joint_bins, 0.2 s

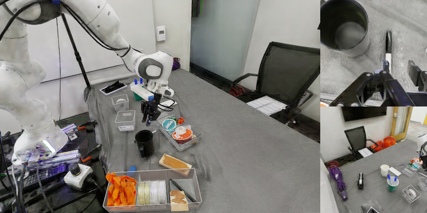R joints -36 28 26 -121 -24 119 -6, 445 -118 96, -43 -8 -90, -18 98 0, 32. Camera 260 -731 621, 33 75 -57, 89 -44 -7

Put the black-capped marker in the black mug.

128 128 128 128 128 128 128 97
